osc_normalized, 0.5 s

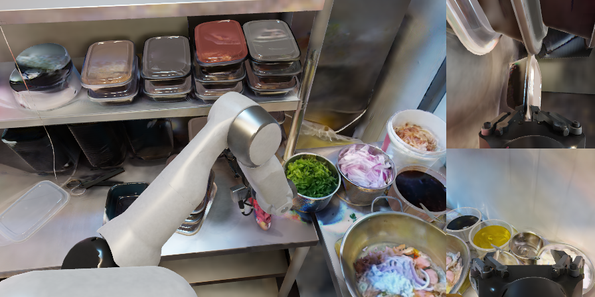R 662 -319 302, 79 21 -58, 28 -96 2, 88. L 390 600 61, -11 94 -33, -4 33 95, 10. Camera 106 -73 922, 25 60 -76, 92 -39 0

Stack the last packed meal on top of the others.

[0.000, 0.000, 0.000, 0.000, 0.000, 0.000, -1.00, -0.033, -0.066, 0.199, 0.223, 0.028, 0.006, 1.00]
